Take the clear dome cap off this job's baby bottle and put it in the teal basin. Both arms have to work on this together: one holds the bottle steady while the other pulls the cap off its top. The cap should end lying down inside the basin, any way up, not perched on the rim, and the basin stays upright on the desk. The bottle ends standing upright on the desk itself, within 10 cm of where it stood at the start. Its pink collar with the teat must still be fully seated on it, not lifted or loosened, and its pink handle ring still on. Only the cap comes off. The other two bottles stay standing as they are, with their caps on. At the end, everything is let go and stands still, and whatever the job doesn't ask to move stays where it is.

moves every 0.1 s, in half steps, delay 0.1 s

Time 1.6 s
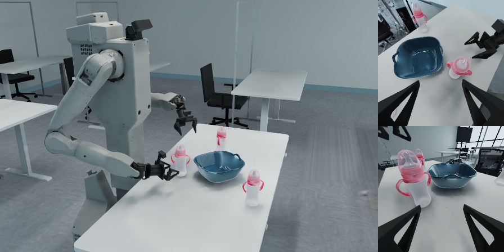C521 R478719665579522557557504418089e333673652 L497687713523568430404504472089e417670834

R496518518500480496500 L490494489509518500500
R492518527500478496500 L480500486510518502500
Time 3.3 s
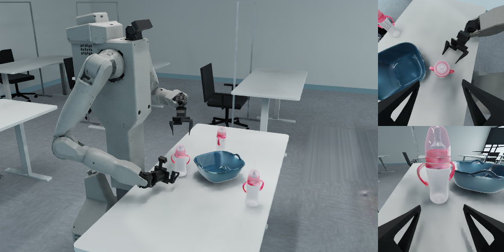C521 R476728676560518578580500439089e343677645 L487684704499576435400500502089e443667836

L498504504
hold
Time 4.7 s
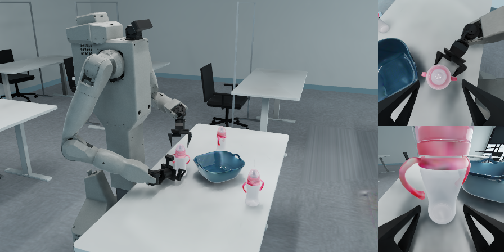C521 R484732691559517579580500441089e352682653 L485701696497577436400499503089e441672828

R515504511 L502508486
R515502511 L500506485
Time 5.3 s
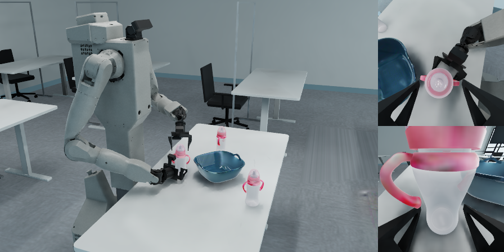C521 R487733694559517579580500440089e354683655 L485704693498577436400499503089e441674826

R504500500500500500460 L501496494498498499460
R504500500498502499460 L500496496498500499460
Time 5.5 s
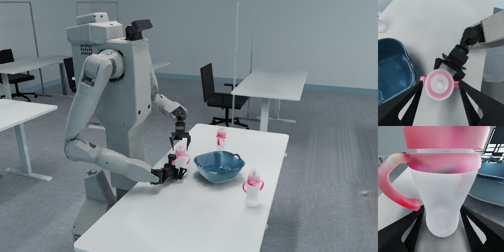C521 R487733695559517579580500441070e354683655 L485704693498577436400500502067e441674825

R504500500497502501460 L500496496500500500460
R503500499499502502460 L500496496500500500460
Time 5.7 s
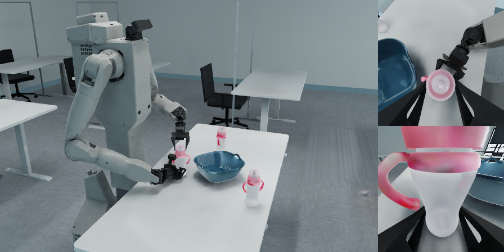C521 R487733695559517579580500441065e355683655 L486704693499577436400500502058e441674825

R503502499500500500460 L497496497498500499460
L497498497
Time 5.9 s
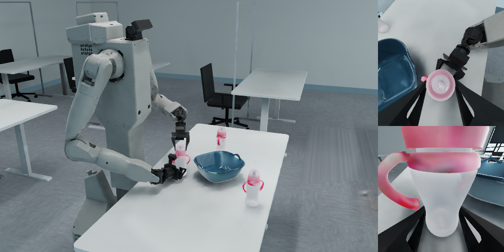C521 R487733695559517579580500440065e355683655 L486704693499577436400500502058e441674825

hold
hold
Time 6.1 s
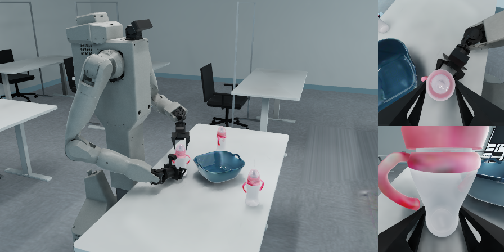C521 R488733695559517579580500440065e355683655 L486704692499577436400500502058e441674825

hold
R499502502 L498492499
R500504500 L498484499
L500474500
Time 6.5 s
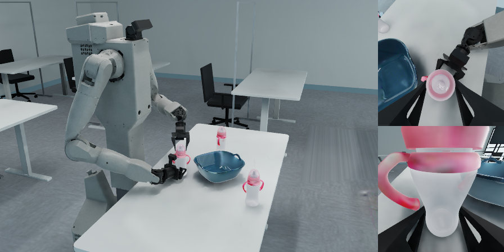C521 R488733695559517579580500440065e355683655 L486704692500577436400501501058e441674825

L498466499
R501504498 L497452497
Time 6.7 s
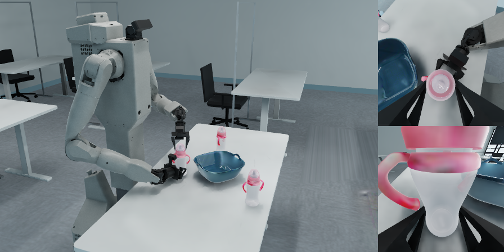C521 R488733695558517579581500441065e355683655 L486702692500577436400500501058e441674825

L500452500
L505462503
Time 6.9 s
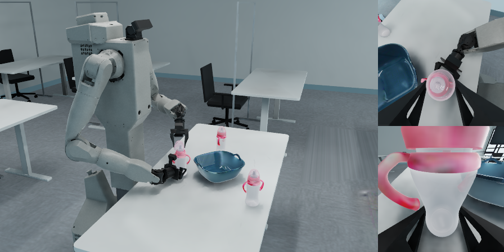C521 R488733695559517579580500441065e355683655 L484697691498576435400499502058e442674825

L505468503
L506476505e394554415
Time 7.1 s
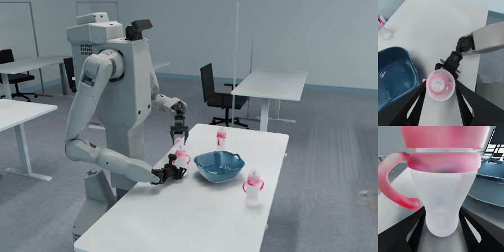C521 R488733695559517579580500441065e355683655 L485693692498576435400501503058e442675823

L493482497e395552414
L477486492501500507490e416540428
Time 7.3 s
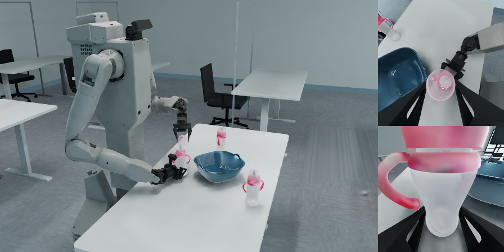C521 R488733695559517579580500441065e355683655 L488690693501576435400503503058e436678818

L486482496e445524448
L501482498
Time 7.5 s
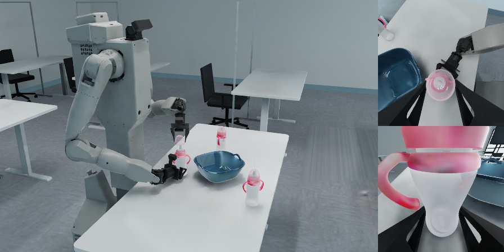C521 R488733695559517579580500440065e355683655 L485689691498577436400500504058e429682812

L502484501
L506488507e483508479
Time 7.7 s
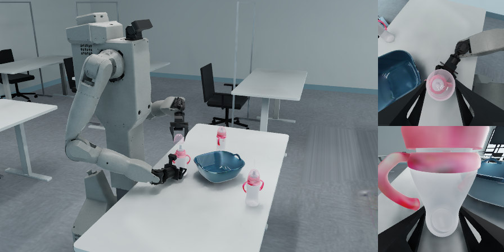C521 R488733695559517579580500440065e355683655 L484688691497576435400499504058e426683809

L506492505e483506483
L499494497
